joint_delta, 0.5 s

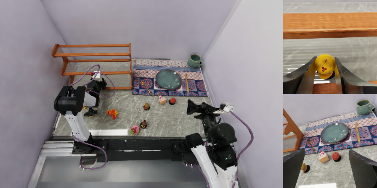R joints 15 0 35 -32 16 19, 165 -295 292, 100 -1 4, 0 -95 -32, 88. L joints -2 114 38 66 0 0, 474 287 72, 99 -4 -16, -4 -100 0, 36. Camera -122 8 859, 52 -2 -86, -2 -100 2

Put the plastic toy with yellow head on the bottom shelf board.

L500501503500500500526
